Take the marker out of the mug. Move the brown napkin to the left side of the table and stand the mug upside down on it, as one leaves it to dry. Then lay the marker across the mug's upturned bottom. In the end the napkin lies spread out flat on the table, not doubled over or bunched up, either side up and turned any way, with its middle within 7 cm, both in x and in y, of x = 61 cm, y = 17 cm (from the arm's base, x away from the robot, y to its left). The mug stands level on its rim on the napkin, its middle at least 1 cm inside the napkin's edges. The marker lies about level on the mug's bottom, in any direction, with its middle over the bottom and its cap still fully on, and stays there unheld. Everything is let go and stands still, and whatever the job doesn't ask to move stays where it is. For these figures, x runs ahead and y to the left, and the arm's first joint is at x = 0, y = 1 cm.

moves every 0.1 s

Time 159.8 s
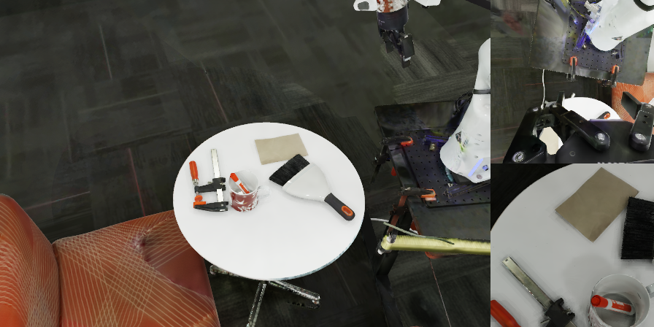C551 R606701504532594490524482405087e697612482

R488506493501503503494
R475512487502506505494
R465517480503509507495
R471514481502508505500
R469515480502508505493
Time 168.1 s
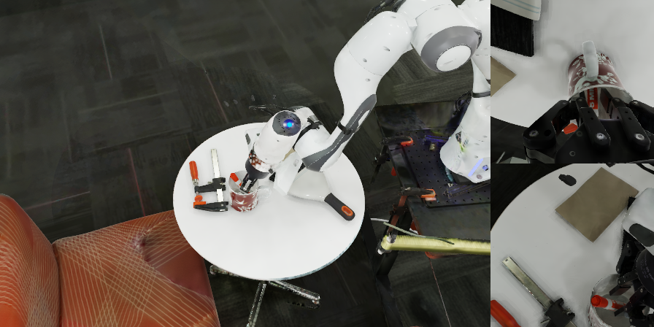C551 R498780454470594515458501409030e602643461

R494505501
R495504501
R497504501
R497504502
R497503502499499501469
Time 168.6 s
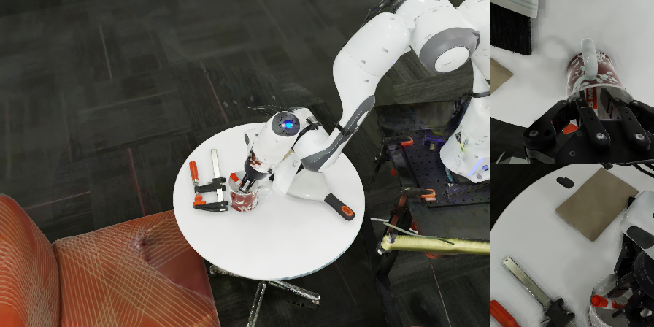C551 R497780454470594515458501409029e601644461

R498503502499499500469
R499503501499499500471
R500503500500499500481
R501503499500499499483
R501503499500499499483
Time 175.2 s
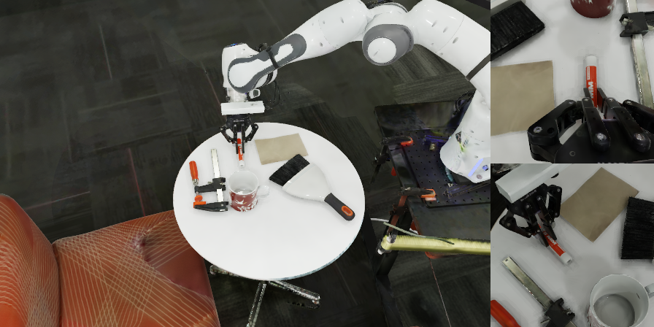C551 R494793500505586448401498489016e593677505

R498499493500502498523
R499499494500501498523
R500499497500501498523
R501497501500500499516
R501497503500500499507
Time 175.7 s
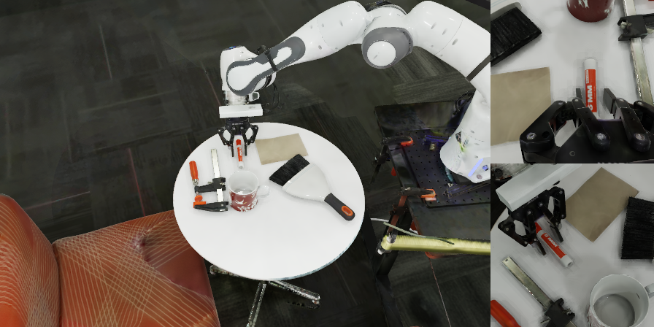C551 R494793498505585448400500490039e592678503

R501496504
R500496503
R500496501
R499497500
R500497500
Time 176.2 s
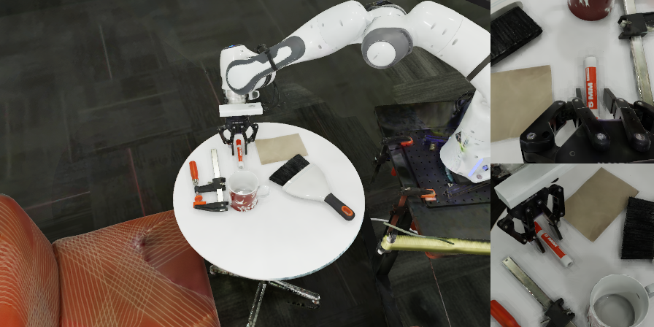C551 R494793499506585448400501490039e592677503

R500498500
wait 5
R503480500503499501500
R506461500505499501500
R515458501512497502500
R526461502519495502500
R536474503524494502500
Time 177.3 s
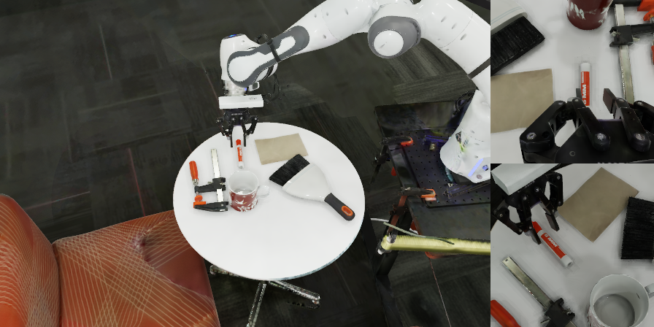C551 R494782499503589455401498489039e594666501

R543485503527493502500
R538492503521494501500
R538494504520494501505
R535495507519495502505
R533495509519495502500
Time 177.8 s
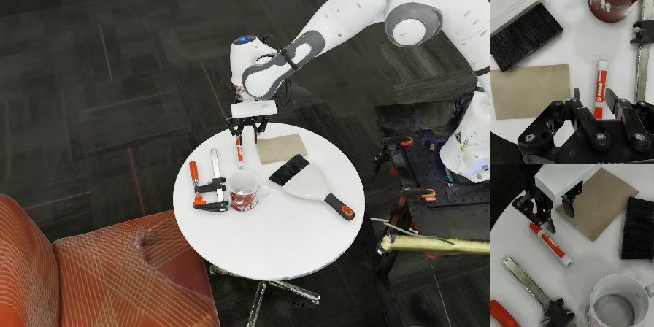C551 R502780500503597477401499483044e598651491

R527495506515496501500
R523494504513496501500
R520493505512496502500
R519494506512495502500
R520494505512495502500
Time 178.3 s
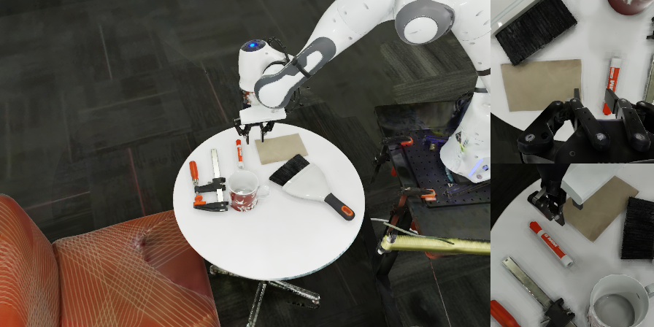C551 R507779501502599489402500480044e600645486

R519494504512495502500
R518494503511496502500
R514494502508496502500
R512495501506497501500
R509495502505497501500
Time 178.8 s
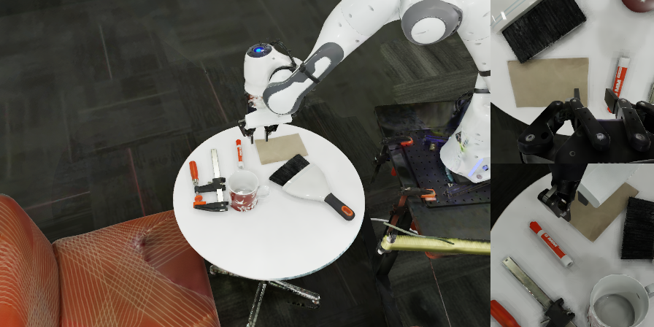C551 R510779501502600496402501479044e602642483

R508496503504497501500
R507496503504497501500
R506496502504497501500
R506496501503498501500
R504497499
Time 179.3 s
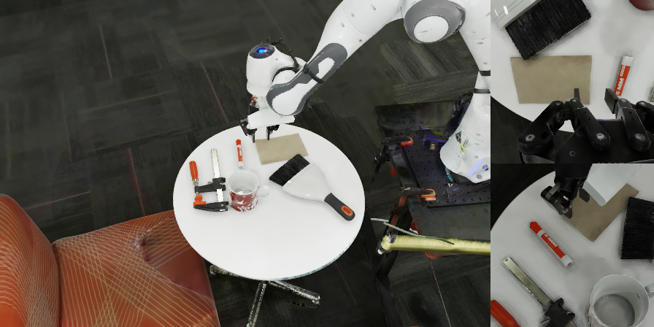C551 R512778502501600499403501477044e603640482

R502498499
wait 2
R499501501
R499502501
R499502501
R499502500
R499502500
R499501500
R499501500
R499501500
R498515500500499500500
R498526500
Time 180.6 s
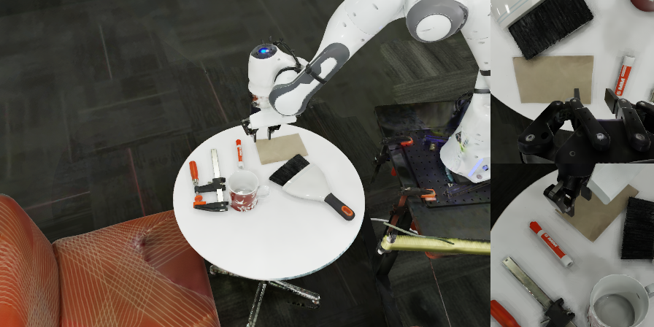C551 R512778502500600500403500477044e603639482

R498534499
R497536499
R495531498
R492525498
R491519498
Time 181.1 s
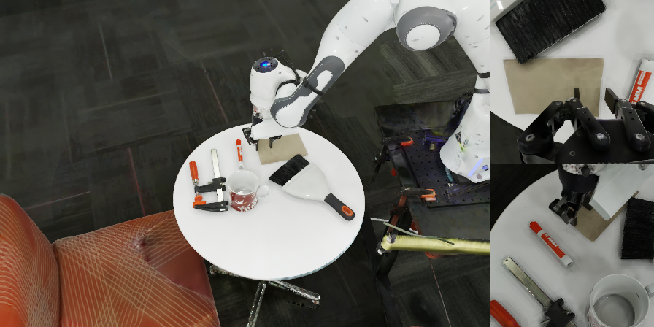C551 R514789502501600501403501476044e599645482

R490514498
R491512497
R492511497
R492512497
R492511497
